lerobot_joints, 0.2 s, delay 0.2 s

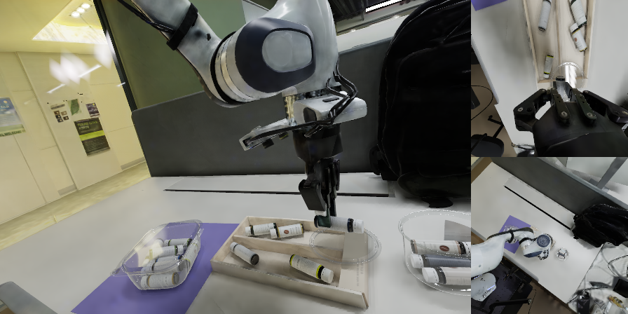R joints -7 30 -18 -117 15 142 62, 529 -253 108, -4 0 -100, 99 -15 -4, 22. Camera 154 -334 341, 82 52 -24, 48 -85 -22
{"j1.pos": -7.0, "j2.pos": 29.9, "j3.pos": -18.3, "j4.pos": -116.8, "j5.pos": 14.8, "j6.pos": 141.7, "j7.pos": 62.3, "grip.pos": 26}

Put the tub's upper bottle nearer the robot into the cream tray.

{"j1.pos": -0.4, "j2.pos": 26.4, "j3.pos": -18.6, "j4.pos": -126.1, "j5.pos": 16.9, "j6.pos": 148.8, "j7.pos": 72.7, "grip.pos": 0}
